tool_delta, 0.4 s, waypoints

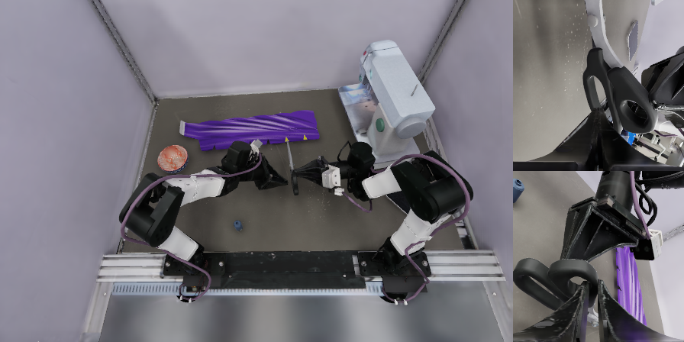R 55 780 425, -99 1 -12, -9 -71 70, 10. L 9 819 424, 81 52 27, 51 -85 10, 0. Camera 932, -8 87 49, 100 10 0

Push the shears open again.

R500500500500500500490 L499503507499500500500
